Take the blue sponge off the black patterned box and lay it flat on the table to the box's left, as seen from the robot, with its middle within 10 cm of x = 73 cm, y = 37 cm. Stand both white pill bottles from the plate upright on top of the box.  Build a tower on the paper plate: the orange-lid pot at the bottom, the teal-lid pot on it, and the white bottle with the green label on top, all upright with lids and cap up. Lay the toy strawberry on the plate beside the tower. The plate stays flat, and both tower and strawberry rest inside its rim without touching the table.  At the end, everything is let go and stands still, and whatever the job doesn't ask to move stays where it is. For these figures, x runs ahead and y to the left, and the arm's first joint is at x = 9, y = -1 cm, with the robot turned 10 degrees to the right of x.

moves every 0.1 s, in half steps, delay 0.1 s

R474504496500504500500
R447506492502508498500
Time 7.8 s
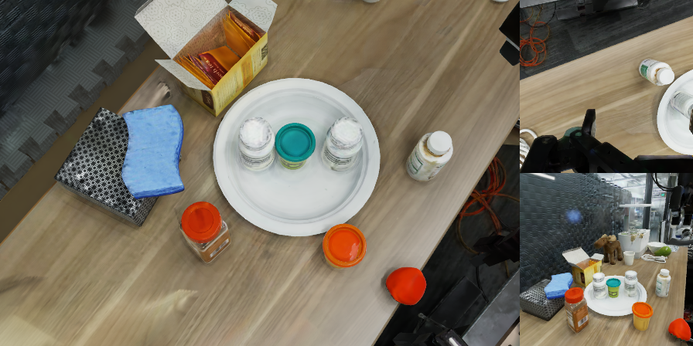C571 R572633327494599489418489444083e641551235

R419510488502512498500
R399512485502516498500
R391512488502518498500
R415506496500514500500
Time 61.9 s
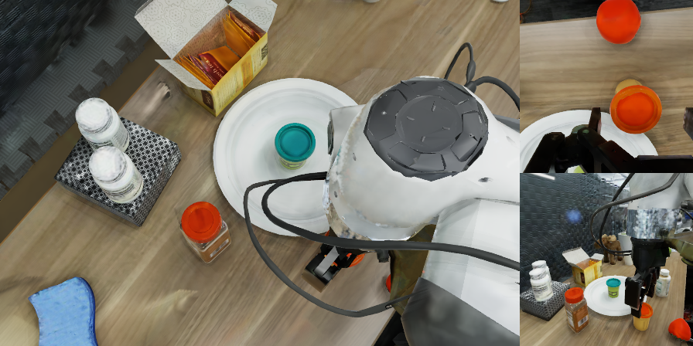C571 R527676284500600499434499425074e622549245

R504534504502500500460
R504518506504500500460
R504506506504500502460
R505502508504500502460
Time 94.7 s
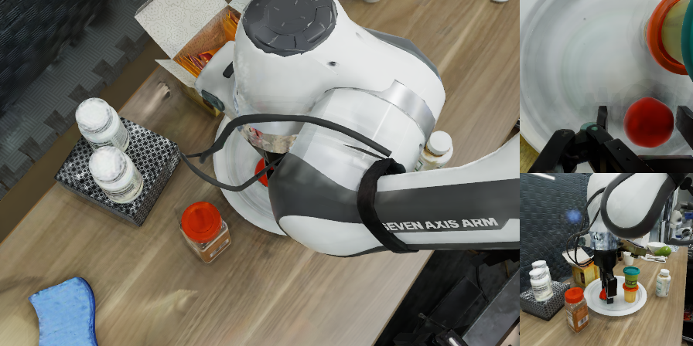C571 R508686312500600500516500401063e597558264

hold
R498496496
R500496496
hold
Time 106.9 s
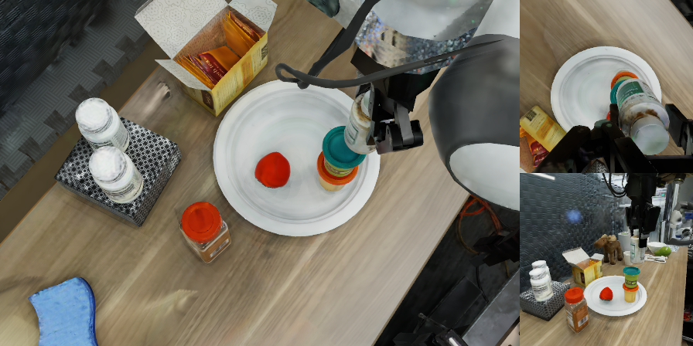C571 R530642310502600501516501401043e628549245

R474524500
R476522498
R478524498
R480524495
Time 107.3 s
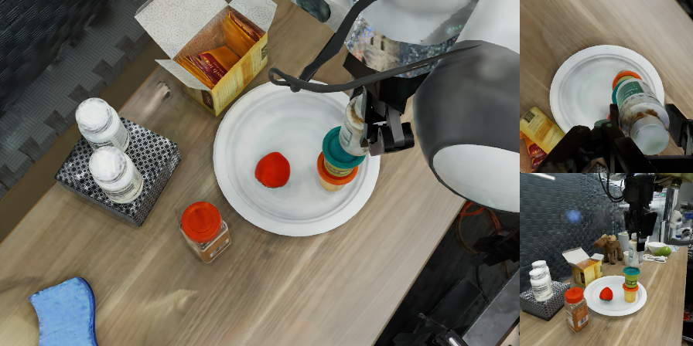C571 R530644311502600501516501401043e627549246

R482520495
R482516495
R482512495
R482510495
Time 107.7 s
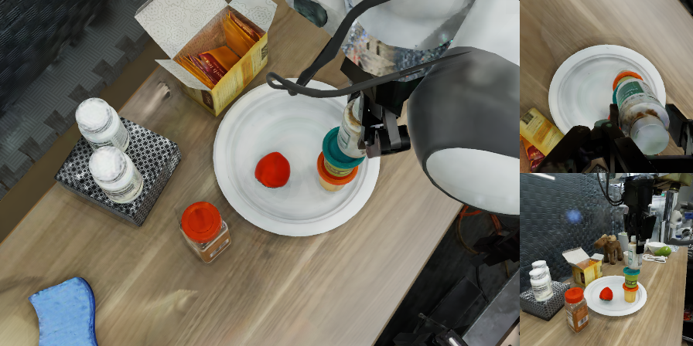C571 R529645311502600501516501401043e626549246

R482510495
R482510495
R486508495
R492506499
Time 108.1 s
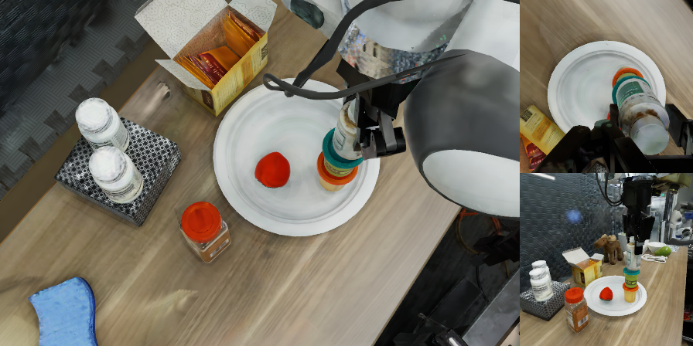C571 R528646310500600501515500401043e626549247

R496502500
hold
hold
hold
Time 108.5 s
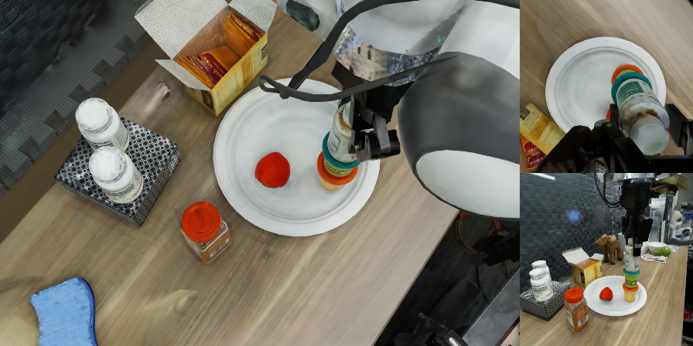C571 R527647310500600500515500401043e625549247

hold
hold
R500498500500500500526
R500498500500500500526
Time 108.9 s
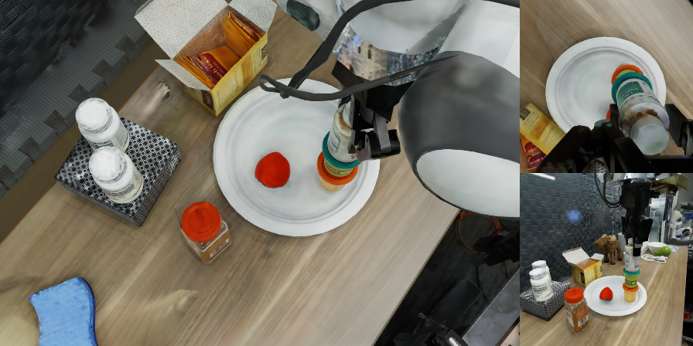C571 R527647310500600500515500401043e625549247

R500498500500500500526
R500498500500500500519
R500498500500500500510
hold
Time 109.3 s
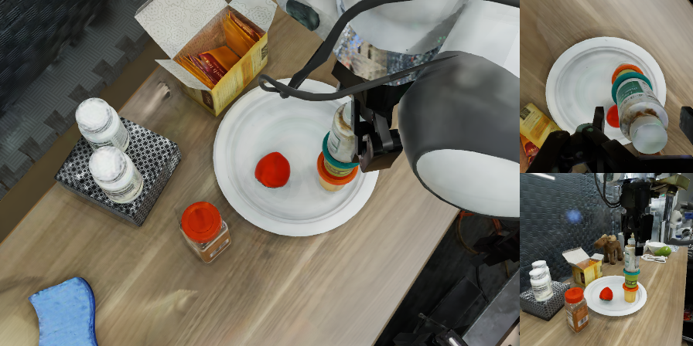C571 R527647310500600500515500401069e626549247

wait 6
R502478500
R502456500
R504418498500500498513
R506388498500500498513
R527380488500500498510
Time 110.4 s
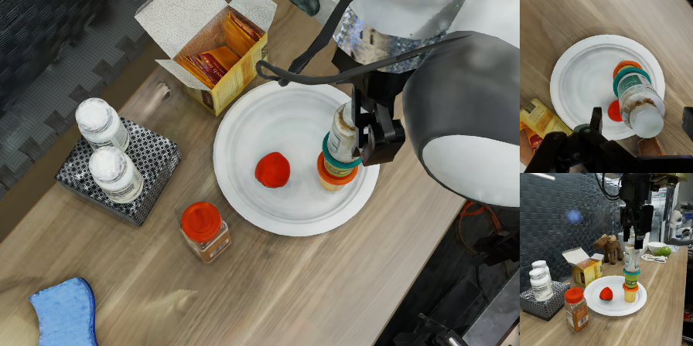C571 R526638311499600500515500401081e628549246

R549384478
R554420476
R551454478
R541482485
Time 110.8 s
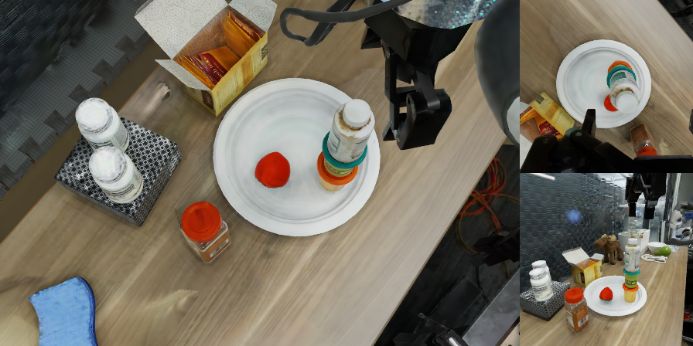C571 R532623308499600501515501401082e633549242

R533498488
R531506490
R531506490
R531502490
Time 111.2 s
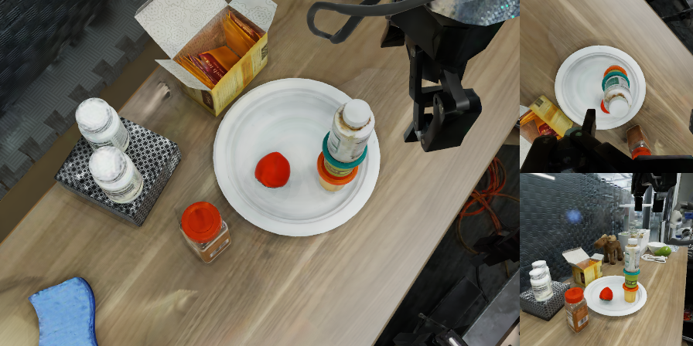C571 R534622307499600500515501401082e636550240

R527502492
R524502494
R520504497
R516506497
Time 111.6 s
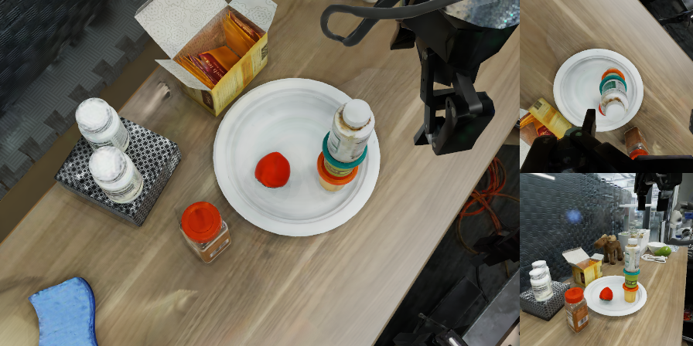C571 R536621306499600500514500401082e638550239

R514506499
R510504499
R506502502
R502500504
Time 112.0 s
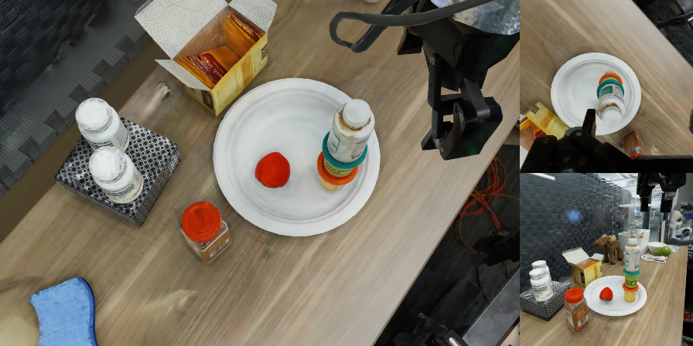C571 R538622305500600500514500401082e638550239

R500500504
R500500504
R500500504
hold
